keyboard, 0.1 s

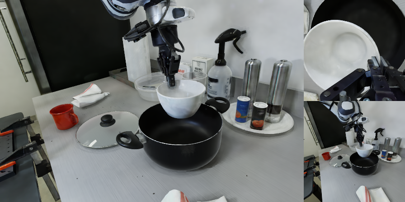R 41 194 512, 7 98 -20, -32 21 93, 6. Camera 390, -4 43 90, 100 10 0

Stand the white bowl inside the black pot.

> a1 f7 s1 x6
